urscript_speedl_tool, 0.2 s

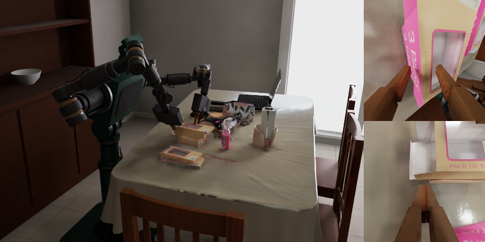R -42 724 1876, 26 84 47, 87 0 -49, 0. L 81 722 1942, -24 87 -43, -44 -49 -75, 32. Camera 819, 0 34 94, 100 0 0

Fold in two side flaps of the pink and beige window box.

speedl(in_tool([-0.006, -0.012, 0.015, -0.01, -0.01, -0.01]), a=5) # right
rq_move(255) # right
speedl(in_tool([0.000, 0.000, -0.002, -0.05, -0.02, 0.03]), a=5) # left
rq_move(142) # left
